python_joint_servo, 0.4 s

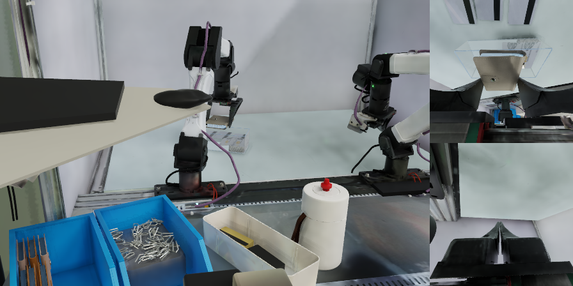R joints 16 46 38 -71 13 -105, 153 -337 112, 24 -17 -96, 86 50 13, 0. L joints -22 118 100 -69 -1 4, 351 170 98, 7 -1 -100, -43 -90 -2, 78. Camera -1033 393 534, 93 -14 -35, -15 -99 0
right.servo_j([0.277, 0.796, 0.655, -1.245, 0.222, -1.827])
right.gripper.move(0.000)
left.servo_j([-0.386, 2.054, 1.753, -1.206, -0.022, 0.067])
left.gripper.move(0.078)

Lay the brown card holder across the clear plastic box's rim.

left.servo_j([-0.384, 2.058, 1.690, -1.145, -0.022, 0.060])
left.gripper.move(0.036)
